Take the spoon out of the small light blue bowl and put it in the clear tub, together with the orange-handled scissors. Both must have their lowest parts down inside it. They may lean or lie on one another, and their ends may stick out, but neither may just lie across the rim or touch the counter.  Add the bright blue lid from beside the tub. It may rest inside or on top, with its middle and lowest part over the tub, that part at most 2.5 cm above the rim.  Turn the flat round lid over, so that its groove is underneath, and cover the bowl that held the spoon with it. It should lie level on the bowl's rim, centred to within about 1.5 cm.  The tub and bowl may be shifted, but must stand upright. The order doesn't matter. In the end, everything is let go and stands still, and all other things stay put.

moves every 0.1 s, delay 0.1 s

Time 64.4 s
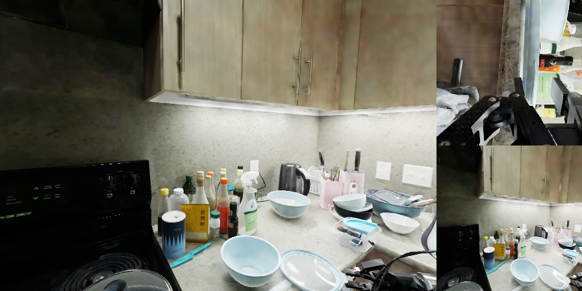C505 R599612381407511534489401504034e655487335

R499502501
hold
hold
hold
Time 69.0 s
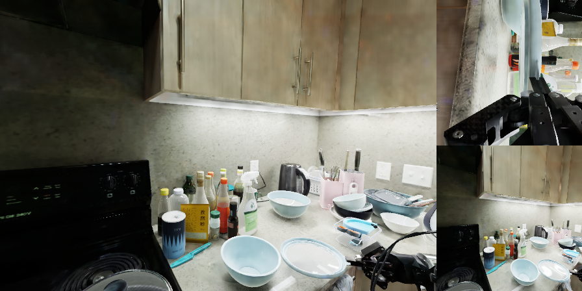C505 R599598381407512534491401509003e652474327

R503447500459505514497
R500439499454506516497
R497438497451506516497
R490443494449506516497
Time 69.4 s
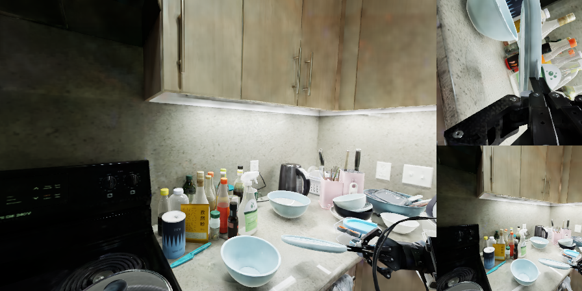C505 R600584383406510534510416553003e648466321

R485450492449506517497
R478457492449506517497
R475462493449507518497
R471467495448508518497
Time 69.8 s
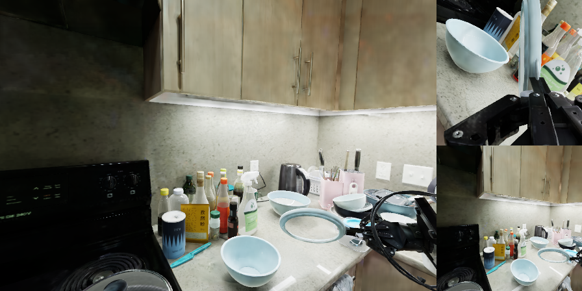C505 R597573381406510532523450584003e643457312

R469469497448509518497
R466474497448508518497
R464478498449508518497
R461485498448508518497
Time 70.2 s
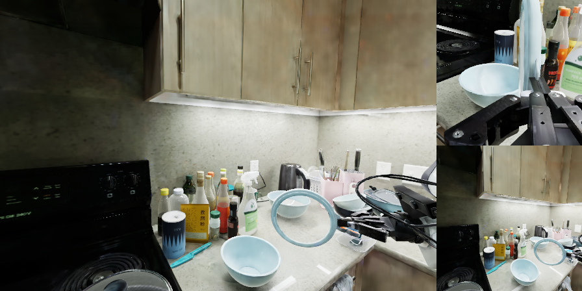C505 R587565379405508531532511594003e636452306

R459491498448508518497
R457498497448508517497
R456503498448508517497
R454514498448507517497
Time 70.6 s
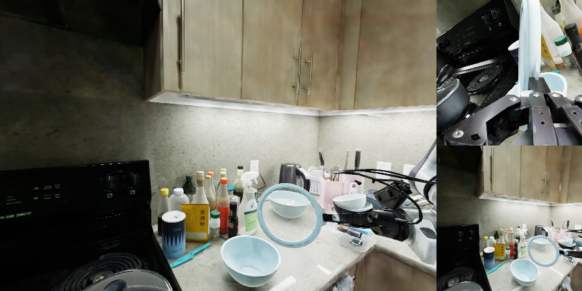C505 R574562378405505531527563573003e632451305

R452524498448506518497
R450543499450505518497
R448560500451505519497
R453566503457504518497
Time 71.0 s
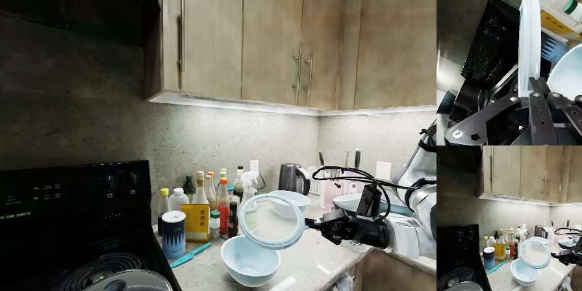C505 R559568374405503532513594532003e629455312

R457566507462504516497
R471549511475504511497
R483531513485503506497
R491516513493503503497
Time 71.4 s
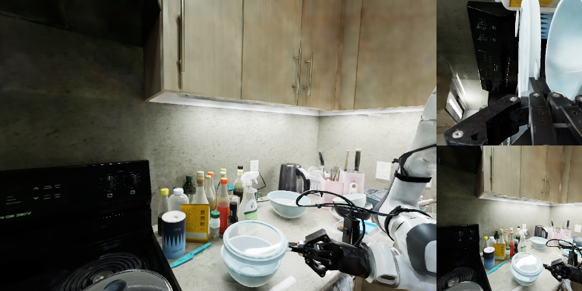C505 R550582373405500532502600504003e630465325

R495505512497503501497
R496501510
R496500509
R496500506
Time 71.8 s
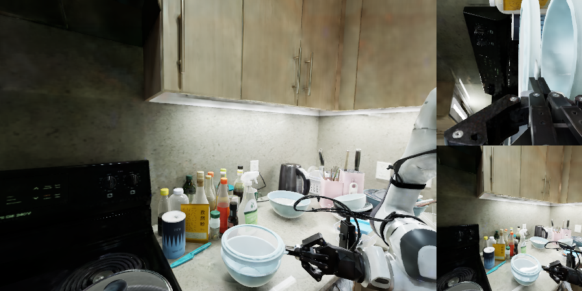C505 R549585375406499534499600501003e630469328

R497502503
R499503501
R500504500
R500504499
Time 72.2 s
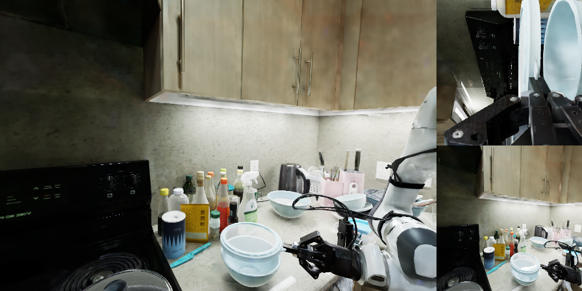C505 R549584376406499535499600500003e630469328

R500503499
hold
hold
hold
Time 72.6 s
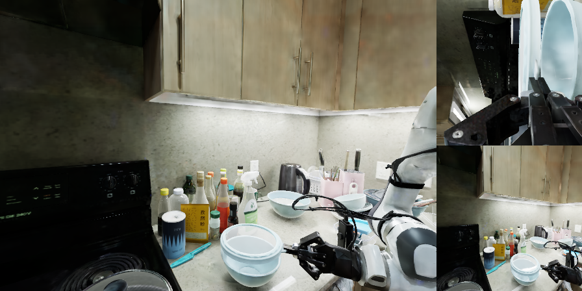C505 R549585376406500535500600500003e630469329

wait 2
R500506500
R500512500501499502497
R500518500
R501522500502499503497
R501520499502499502497
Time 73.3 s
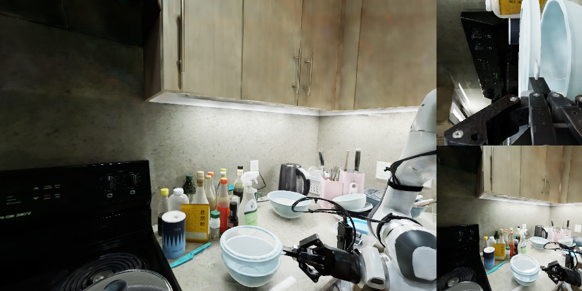C505 R548587376406500535500600499003e630471330

R502517498502499502497
R502510498503498502497
R502504498503498502497
R503500497503498501497
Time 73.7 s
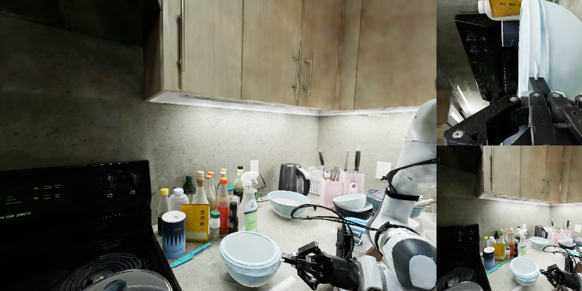C505 R548593377407500536499600498003e631476334

R503498496503498501497
R503498495503498501497
R503498495503498501497
R503498495503498501497
R502498497
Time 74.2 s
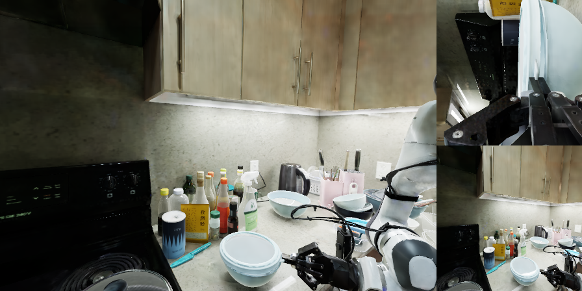C505 R549593376406499535499600500003e631476335

R501499498
hold
hold
hold
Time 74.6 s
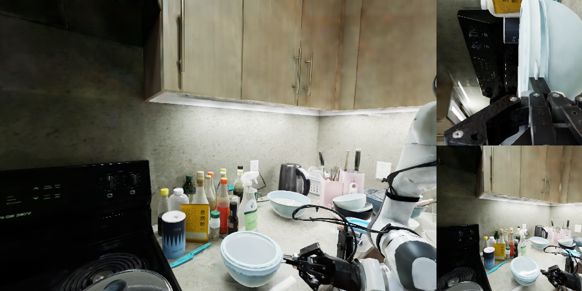C505 R549593375406498535498600501003e631477335

hold
hold
hold
R500500501500500500540
R500501501500500500540
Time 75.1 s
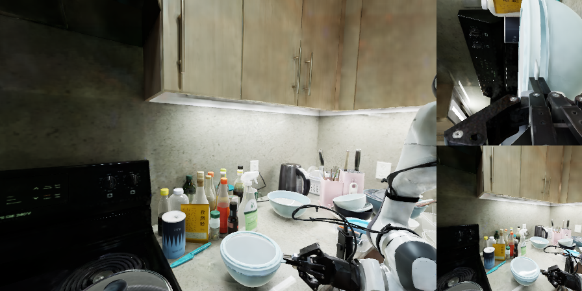C505 R549593376406498534498600501004e631477335

R500502500500500500540
R500503500499500500540
R506503497499500500540
R511502496500500500530
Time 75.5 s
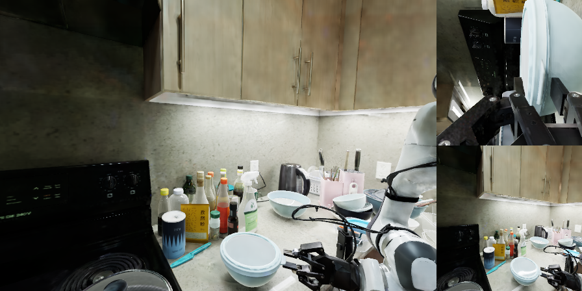C505 R549593376406498534498600501042e631477335

R521498492499500499522
R529494489499500497512
R537479486496501492500
R542463484494501487500
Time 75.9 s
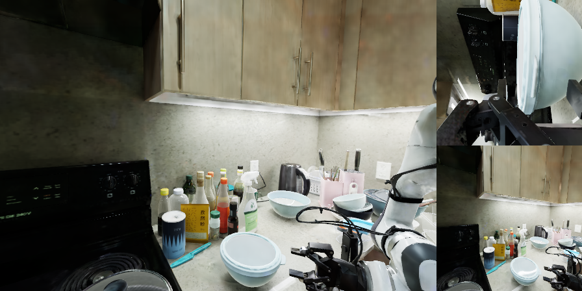C505 R554594374406499534500600501064e632474332

R540453483493501484500
R537451482493500482500
R526463484494500485500
R517476485495501489500
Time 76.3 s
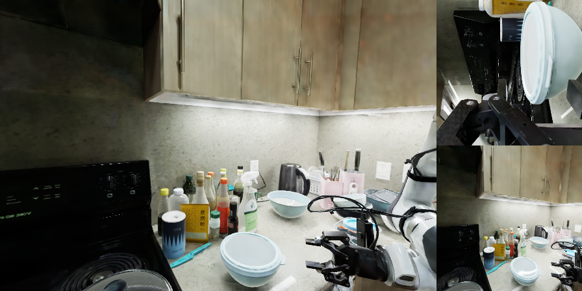C505 R564582372406511533511599497064e632462321

R511489487496502493500
R507499489496502495500
R506503492496501496500
R505504495497502496500
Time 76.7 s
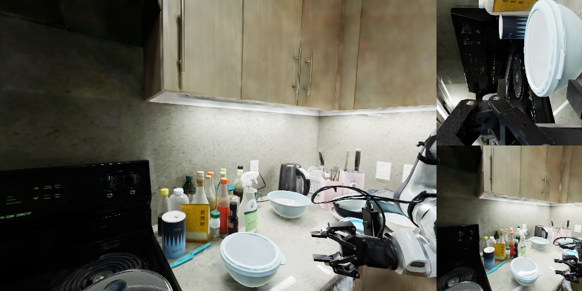C505 R565580370407515533514599496064e630455312

R504501497498501497500
R503498499
R502496500
R501497501
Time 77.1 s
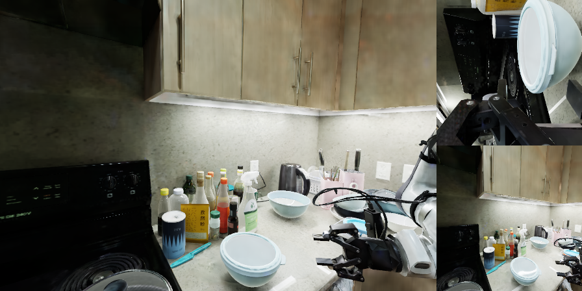C505 R566580369407518533517598494064e629454311

hold
hold
hold
R499501501
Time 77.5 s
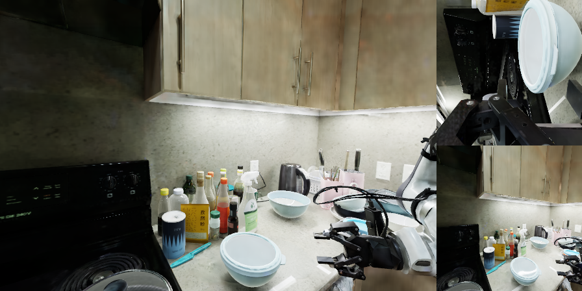C505 R567579369407518533517598494064e629453309

R499501501
R500502501
R500502501
R500502501
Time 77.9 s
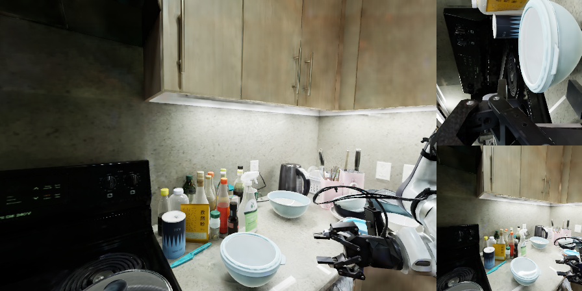C505 R566579369407518533517598494064e629454310

R500502501
R499502501
R499502501
R499502501
R500502501
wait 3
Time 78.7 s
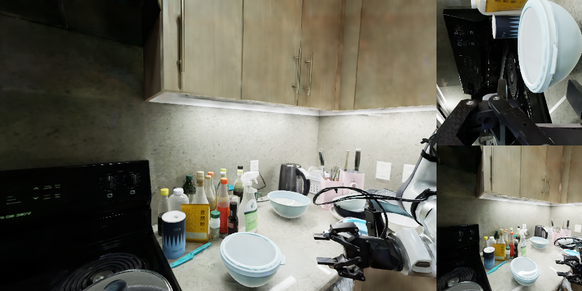C505 R566580369408518534517598493064e629454310

hold
R500499502
hold
hold
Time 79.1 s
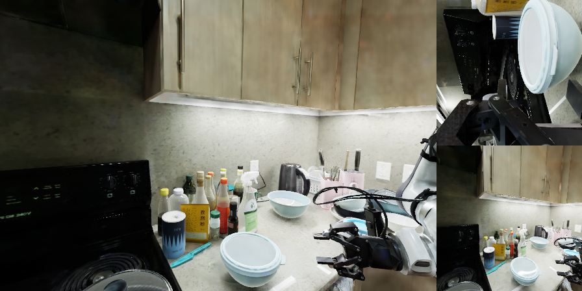C505 R566580369408518534517598494064e629454310

done
